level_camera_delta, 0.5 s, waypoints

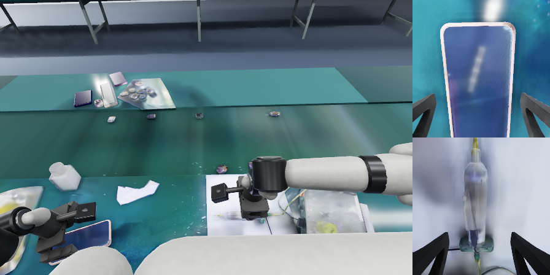R 113 573 273, 0 100 1, -3 -1 100, 63. L -370 592 201, 20 98 6, 31 -1 -95, 89. Base. Camera 630, -1 71 70, 100 2 0

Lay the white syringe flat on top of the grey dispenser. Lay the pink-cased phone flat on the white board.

R499536495499500500487 L501518496499500500500 B500500500
